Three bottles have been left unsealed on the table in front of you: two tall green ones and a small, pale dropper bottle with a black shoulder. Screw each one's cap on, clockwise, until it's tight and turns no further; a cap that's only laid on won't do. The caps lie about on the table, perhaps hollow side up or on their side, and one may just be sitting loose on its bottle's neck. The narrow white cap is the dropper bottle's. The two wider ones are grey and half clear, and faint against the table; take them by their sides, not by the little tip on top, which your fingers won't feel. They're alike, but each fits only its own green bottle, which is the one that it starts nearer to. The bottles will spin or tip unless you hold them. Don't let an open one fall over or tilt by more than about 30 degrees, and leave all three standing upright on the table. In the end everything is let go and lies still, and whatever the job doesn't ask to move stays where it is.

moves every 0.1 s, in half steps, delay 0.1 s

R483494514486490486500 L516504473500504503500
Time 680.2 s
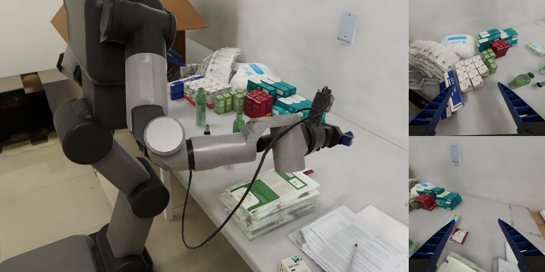C531 R589618455561529574578497437103e480591394 L476620602579558520522503403102e382611547

R465488527475478471500 L534508446500510506500
R444478543464466457488 L557510412501518507491e502498517
R431476549456460445488 L569512396503520509491e506498530
R427472553458456441486 L569516384501524510488
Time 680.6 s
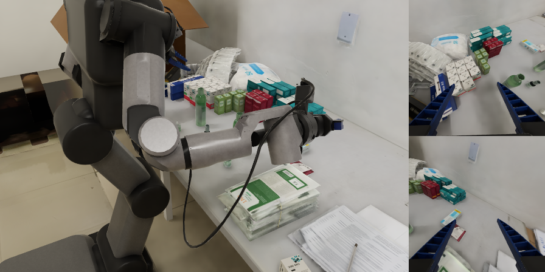C531 R581615462554531578583465457095e477591394 L484622590577561515516504401097e384612548

R427474553459456442492 L572514384500524508492
R428472552460456438488 L572512384500524508489e554514531
R425472555465454437491 L571514383501524507493e556508538
R427474553468454437487 L556526382503524509490
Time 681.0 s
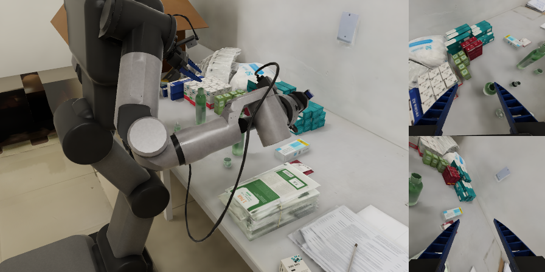C531 R566609473542534584564423499079e472591393 L498626568574567504500505400083e393614552

R428474552469454436491 L547532378500524508493
R427472553473454434488 L534542376498524507490e532504505
R428472555475454433492 L523550376498524507493e521500513
R428474555478454433491 L513556377501524507489
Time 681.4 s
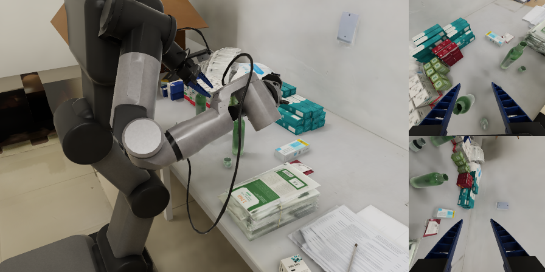C531 R551604484529535589515407532064e470591393 L506633544570571492485505401072e402616553

R424474556480452433494 L513554377501524507492
R425474555483450433500 L511556379498524507490e533504499
R427472556485450432500 L513556380498524507493e539502509
R445478544490464449500 L510556386501524504500
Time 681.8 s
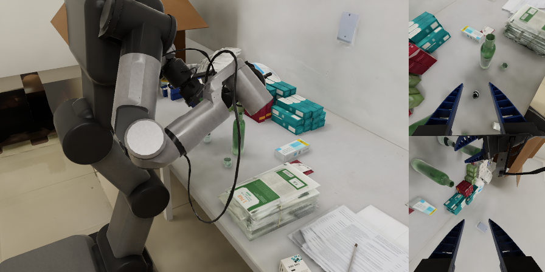C531 R536598495516537591456420540057e471592394 L509645520564574481469503405059e407616551

R460486530495476466500 L510554380498524504500
R480496514499488484500 L513560383500524506500e555500489
R494498506 L518562386498524504500e568496496
L522552424500518503500
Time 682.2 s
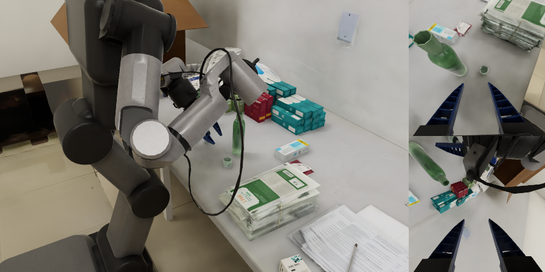C531 R530596500510537592435433534057e472593394 L511657496558576471454501411057e415617549

L522540459501508501500
L514520486e528494509
L504506493e518494516
hold
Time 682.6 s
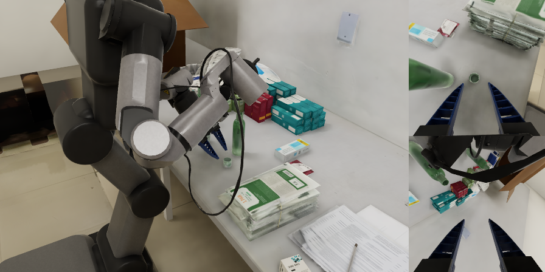C531 R530596500510537592434433534057e473593394 L515664488555577468449500414057e423616548

hold
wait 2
L507510499
L514522500
L517526498e531490521
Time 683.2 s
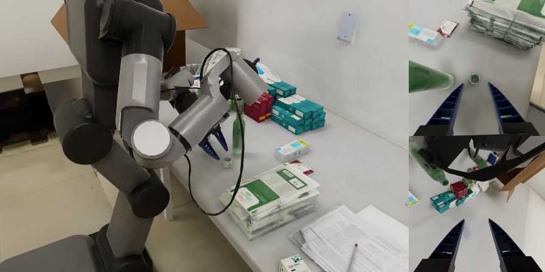C531 R530596500510537592435433534057e473593394 L516665488555577468449501414057e425616549

L520526495e539488524
L521526493
L519526491
L513516490
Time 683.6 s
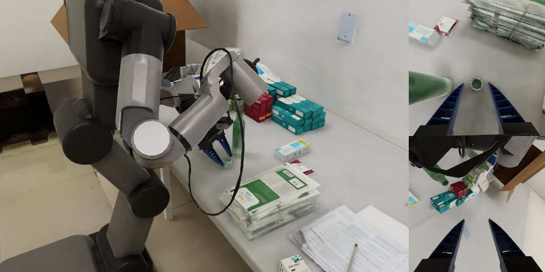C531 R530596500510537592435433534057e473593394 L520671487556577468449501414057e430614551

L509510495e529488519
L504504496500502500460e525488523
L503502503501504499460
L500500500500500500460
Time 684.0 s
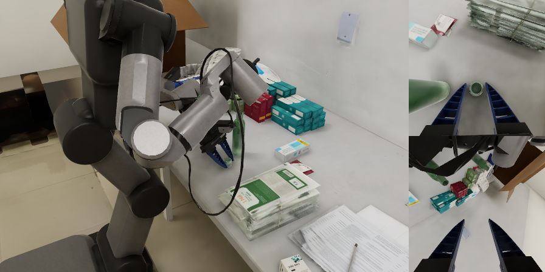C531 R530596500510537592435433534057e473593394 L521672486555577467449500414036e434612553

L499500501500500500473
L499500501500500500473
L500500500500500500473
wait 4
L500472500
L501442501
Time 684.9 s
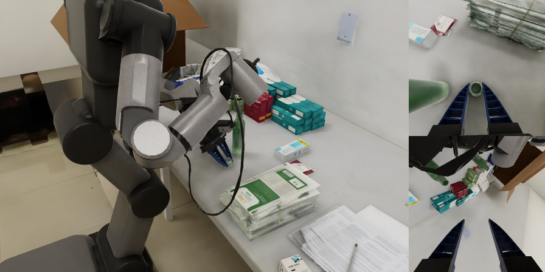C531 R530596500510537592435433534057e473593394 L521672486555577467449500414028e434612553

L508416509470484506490
L512406519443468516490e486492549
L515410536434460524490e482490553
L516408537431464527490
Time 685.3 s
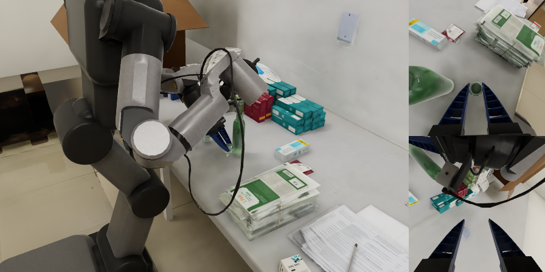C531 R530596500510537592435433534057e473593394 L521656488554572455463472411028e433611559

L519410540431466530490
L517414541431466535490
L517412541433470539490
L517414544434474544490
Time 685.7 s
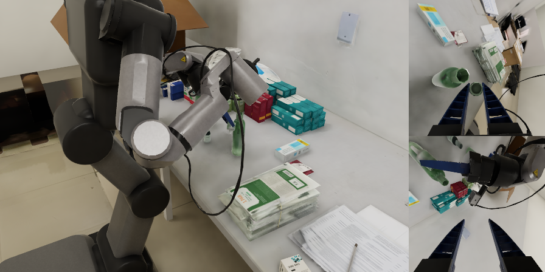C531 R530596500510537592435433534057e473593394 L524638494551557435496426432028e430610565

L520418550437478547490
L523416550438480548490
L526422556438484551490
L525426561438488554490
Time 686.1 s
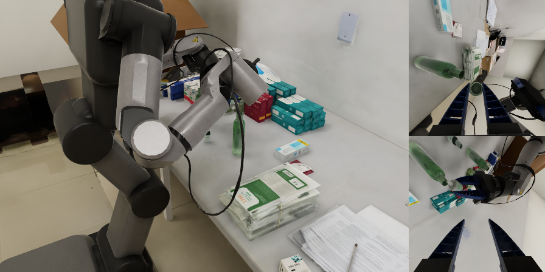C531 R530596500510537592435433534057e473593395 L527621503544539419534410475028e433607569

R502512528 L530432569441492557490e546458536
R506524555 L530432569442496558490e553448541
R503520561 L524452557461498543490
R500516552 L516466537475500529490
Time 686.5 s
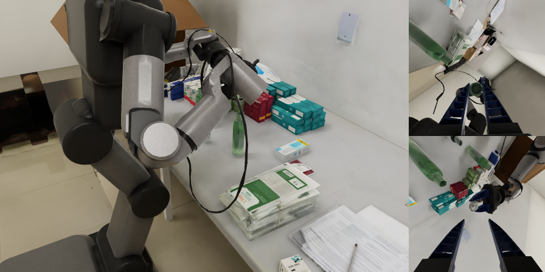C531 R531599507510538592435433535057e476595397 L531608516536519409569428512028e441600574

R501508530 L508482517488500514490
R500500511 L506492506e505488511
Le501492510
hold
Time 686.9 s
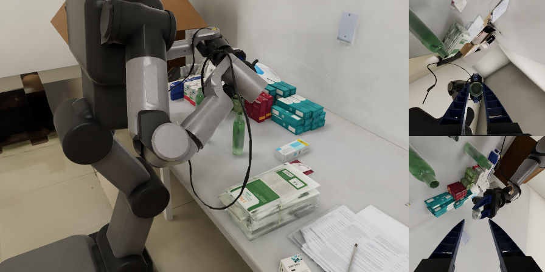C531 R531601512509537592435432534057e479597400 L533605520535515407575436518028e445597576

hold
hold
R504504513
R505510526
R502512534
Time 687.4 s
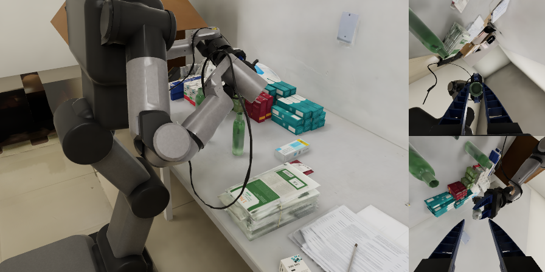C531 R531601513510537592435433535057e480597401 L533605520535515407575436518028e445597576

R503512535
R502512537
R502512537
R501508527
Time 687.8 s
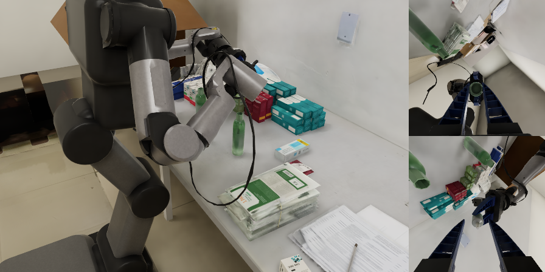C531 R532604520510538592435433535057e483600406 L533605520535515407575436518028e445597576

R501504516
R501502507500498500460
R500502503500500500460
R500500500500500500460
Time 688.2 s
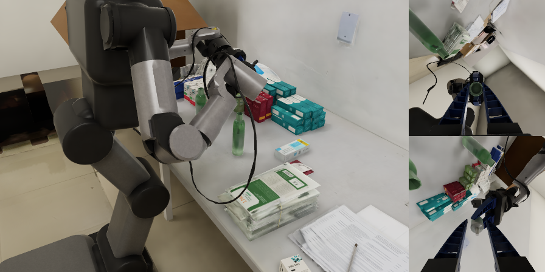C531 R532605523509537592435432534036e484601408 L533605520535515407575436518028e445597576

R499500499500500500473
R499500499500500500473
R499502499500500500473
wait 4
L500500500500500500517
L500500500500500500517
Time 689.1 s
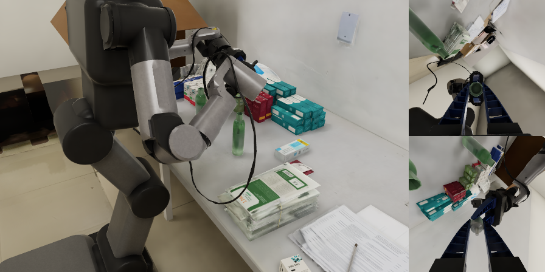C531 R532605523510537592435432534028e484601408 L533605520535515407575436518029e445597576

L500498500500500500515
L500500500
L500500500
hold
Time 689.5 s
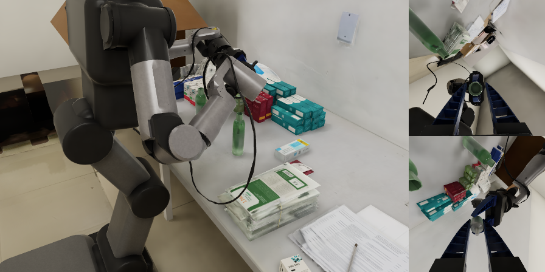C531 R532605523510537592435432534028e484601408 L533605520535515407575436518044e444597576

hold
R498498480493498496490 L490508515504498490500
R497496459485496493490 L478516532509496478500
R498512458462488484490 L471542519527490450507
R501528466445482475490 L470562498541484425507e403550493
R502530476440474472490 L466568485549484420510e393554478
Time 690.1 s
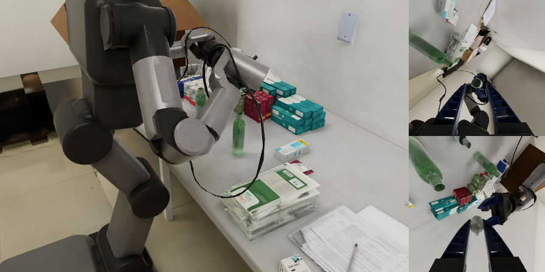C531 R531608516508554584428445542028e491595404 L530609523544517412552415510048e435601576

R498534480438470473490 L464574482554486426506
R502534482438468476490 L467568479558488428509
R503534483440466480490e616402561 L467566477560486429506
R505534485441464484490e603404576 L468566475564488434509
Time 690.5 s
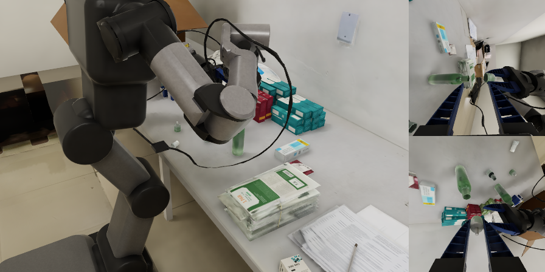C531 R530616511504584554412478542029e515581412 L524623520564520426497404472059e415610569

R508536479441462487490 L467568477568488438506
R502536487441460493490 L469566477572488442508
R507536487441462496490e559378620 L468568475575488448505
R513532493459474495490 L471566472579488452500
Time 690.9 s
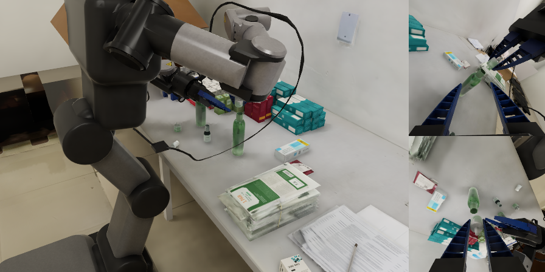C531 R529625507499599515402496520029e531563429 L519636517580521444463443426069e399614556

R514530498479488495490 L472568471582488455500
R503520497492496500490 L489548471556494472500
R501506499e505468509 L503536475533496485500
Re504464504 L507514485514498495500
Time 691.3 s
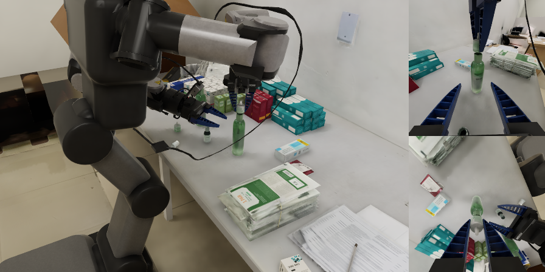C531 R530630507499600500401499511029e535555440 L517647513589522460460496408070e391614547

R509498497 L502506490
Le500500506
hold
hold
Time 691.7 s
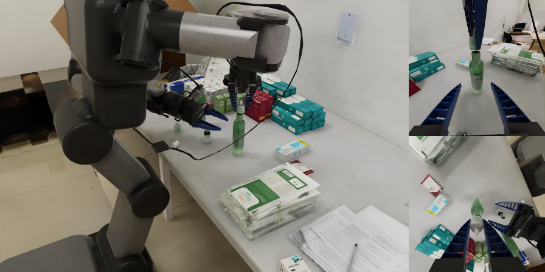C531 R531630506500600500401500511029e535551440 L517648512590522462461500408070e391614546

hold
hold
hold
hold
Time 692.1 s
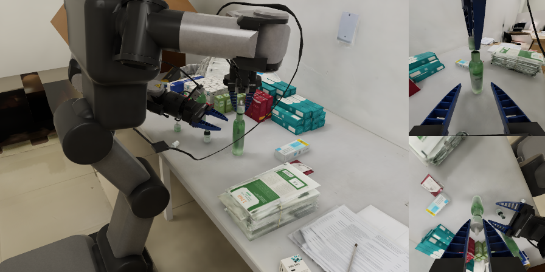C531 R531630507500600500401500511029e535551440 L517648512590522461460500408070e392615546

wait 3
R501502499 L520504492
R506506497 L541508485
R507506496 L554506479
R507506496e501470501 L557508479e559510504
R504504499e503460506 L557508479e563508511
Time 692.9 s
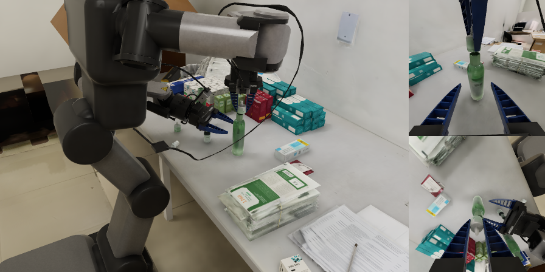C531 R531630506499600500401499512029e535550440 L525650508590522462461499408070e399616544

R507500496 L557508476
L541506480
L526502486
Re500478506 L511502495501500499460
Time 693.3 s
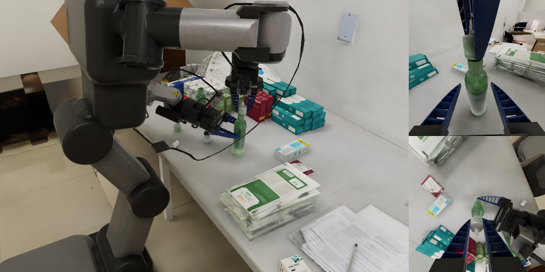C531 R532631506500600500401500512029e536546440 L534652505589522461460500408070e409617545

Re500478506 L504498499500500497460e507498513
L500500500500500500460e503498511
L500500500500500500460
L500500500500500500460
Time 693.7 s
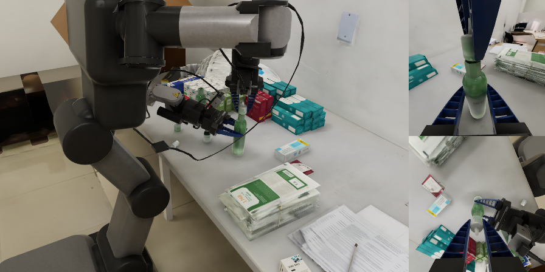C531 R532631506500600500401500512029e536544440 L535652504590522462461500408043e411617546

L500500500500500500460
hold
hold
hold
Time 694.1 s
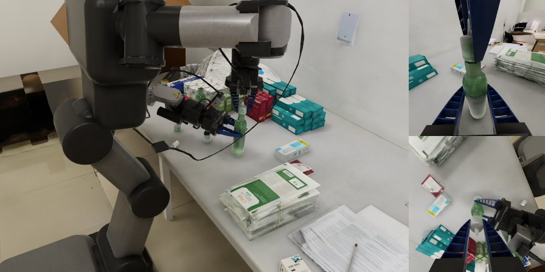C531 R532631506500600500401500511029e536544440 L535652504590522462461500408043e411617547

hold
hold
R497498503
R494496506
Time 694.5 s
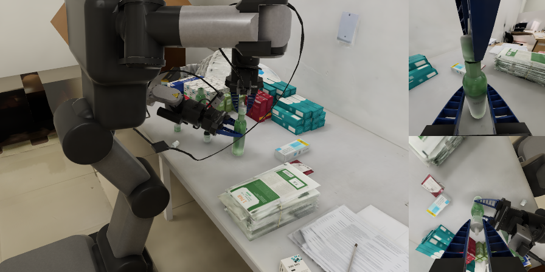C531 R532631506500600500401500512029e536543440 L535652504590522462461500408043e411617547

R496502504
R497510503e500484508
R499514501e500482508
R499510499
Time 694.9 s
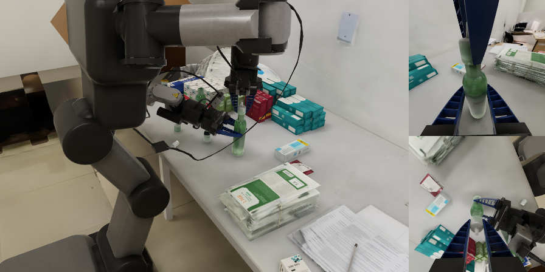C531 R532632507500600500401500512029e536542441 L535652504590522462461500408043e411617547

R497510500
R497514500
R497516500
R497514500
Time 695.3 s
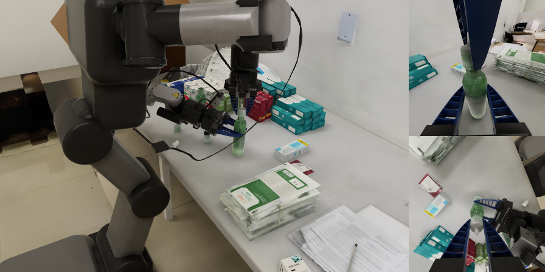C531 R532634507500600500401500512029e536541442 L535652504590522462461500408043e411617547

R499508499e500492506
R499504499e500490506
hold
hold
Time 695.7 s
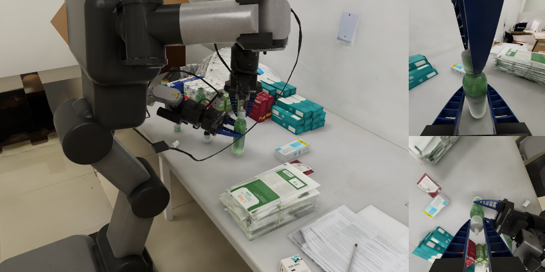C531 R532635507500600500401500512029e536541443 L535652504590522462461500408043e411617547

hold
hold
R497504500
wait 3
R499512499500524503490
R500514500500550503490
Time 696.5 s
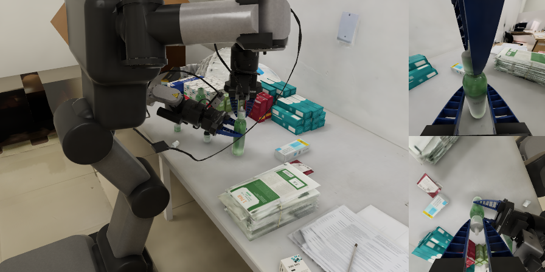C531 R532636507500600500401500515029e536541443 L535652504590522462461500408043e411617547

R500510500500558500490
R499504499499556499490
R499498499500556500490
R497496500499556501490
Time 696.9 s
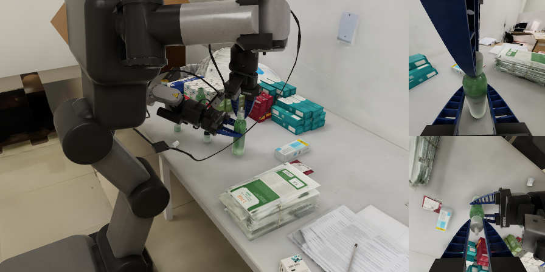C531 R532636507500600500416500555029e536542443 L535652504590522462461500408043e411617547

R497496500499556501490
R497500500500556500490
R497502503500556500490
R497506503500556500490
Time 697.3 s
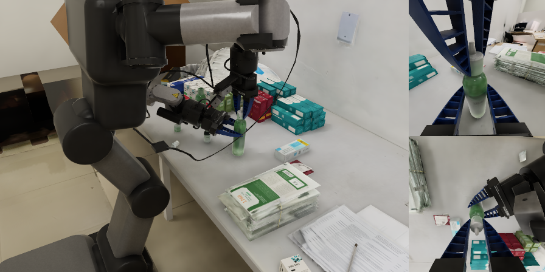C531 R532636506500600500447500585029e536542444 L535652504590522462461500408043e411617547

R497506503500558500490
R497504503500556500490
R497500503501556501490
R497498503501556501490
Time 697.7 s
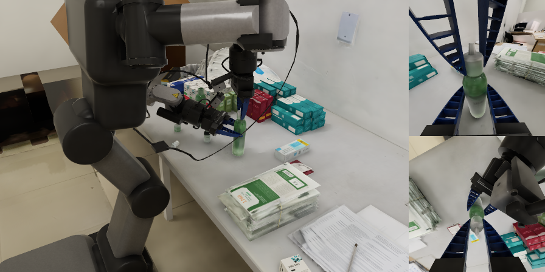C531 R532636506500600500488500599029e536542445 L535652504590522462461500408043e411617547

R497496503500558500490e500486508
R497498503500556500490e500486511
R498502504500556500490
R497506506501558501490
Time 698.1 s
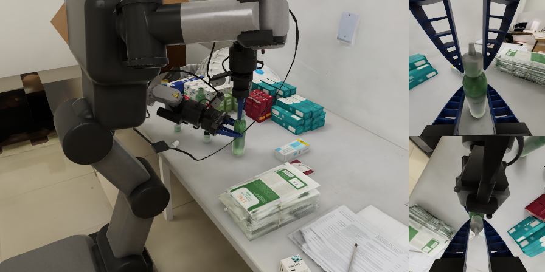C531 R532636506500600499531501595029e536541446 L535652504590522462461500408043e411617547

R497506506501556501490
R497506506501556501490
R500500500500500500490
R500500500500500500490
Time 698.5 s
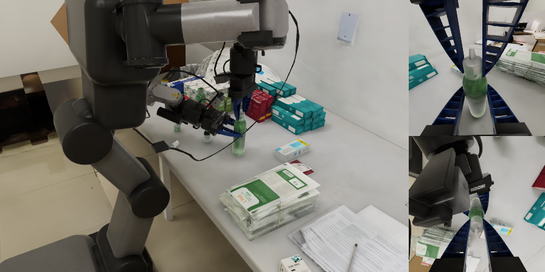C531 R532638506499600499562501579029e536541447 L535652504590522462461500408043e411617547

R500500500500516500490
R499500501500508500490
hold
hold
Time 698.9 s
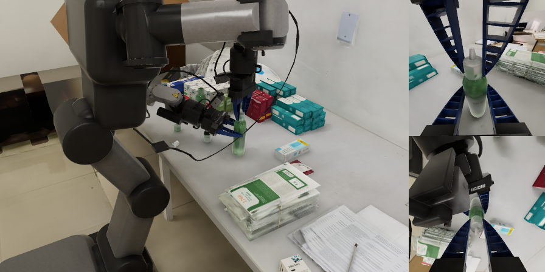C531 R532638506499600499564501576029e536541447 L535652504590522462461500408043e411617547

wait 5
R501500501500518500490
R501500501500536500490
R501500501500542500490
R501500501500542500490
